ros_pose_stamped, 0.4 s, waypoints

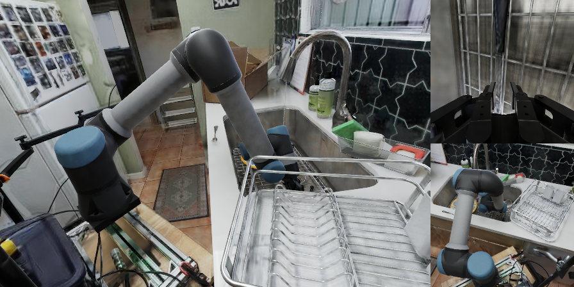R 496 -386 62, -28 -45 -84, 55 64 -53, 20. Camera -121 -622 692, 62 63 -47, 66 -74 -13
pose: {position: {x: 0.4965, y: -0.3861, z: 0.0624}, orientation: {x: -0.322, y: -0.905, z: 0.272, w: 0.059}}
gripper: {position: 0.0202}

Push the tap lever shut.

pose: {position: {x: 0.4998, y: -0.3845, z: 0.0889}, orientation: {x: -0.322, y: -0.905, z: 0.273, w: 0.059}}
gripper: {position: 0.0592}
